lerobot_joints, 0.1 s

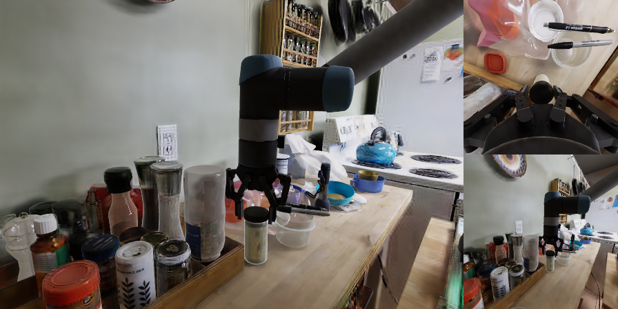R joints -151 -76 113 -126 -90 93, 386 364 99, 0 0 -100, -90 -44 0, 55. Camera 91 744 320, 68 -71 -20, -72 -69 1
{"j1.pos": -151.3, "j2.pos": -76.5, "j3.pos": 113.1, "j4.pos": -126.4, "j5.pos": -90.1, "j6.pos": 92.6, "grip.pos": 64}

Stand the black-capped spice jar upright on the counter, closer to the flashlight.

{"j1.pos": -151.3, "j2.pos": -76.5, "j3.pos": 113.1, "j4.pos": -126.3, "j5.pos": -90.1, "j6.pos": 92.5, "grip.pos": 16}
